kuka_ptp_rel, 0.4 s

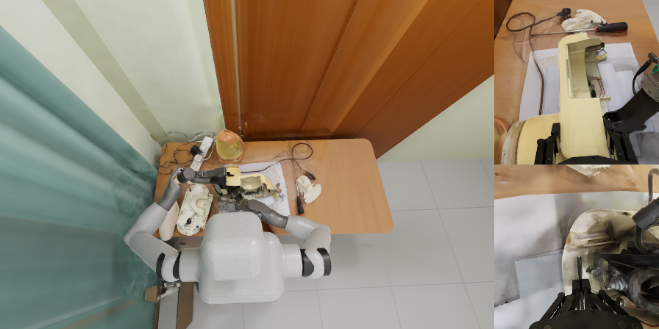R joints 21 24 -70 -104 -34 54 37, 331 39 29, 43 33 -84, 88 7 47, 4. L joints -29 46 43 -99 -23 23 -58, 390 56 170, 6 -81 -59, -100 -8 0, 55. Camera 32 -19 1310, 37 -1 -93, -2 -100 0

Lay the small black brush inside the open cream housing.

R: PTP_REL {A1 0.14, A2 -0.02, A3 -0.04, A4 0.03, A5 0.09, A6 0.14, A7 0.05}
R: GRIP(18.8)
L: GRIP(46.1)
